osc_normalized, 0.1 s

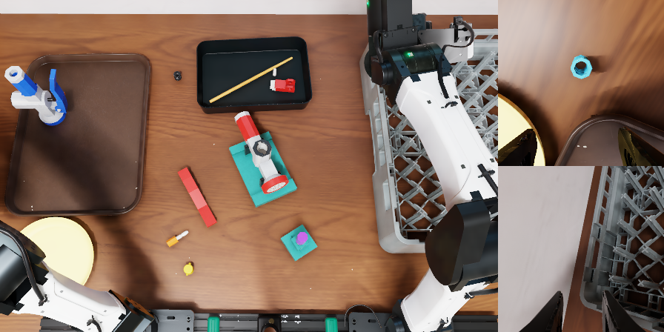R 504 -266 262, 62 -57 -53, -73 -19 -65, 24. L 216 574 87, -8 18 -98, 89 45 1, 51. Camera 29 38 898, 34 1 -94, 1 -100 0

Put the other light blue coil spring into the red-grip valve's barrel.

[-0.004, 0.001, 0.007, 0.000, 0.000, 0.000, 0.47, -0.005, 0.006, -0.019, 0.000, 0.001, 0.005, -0.14]
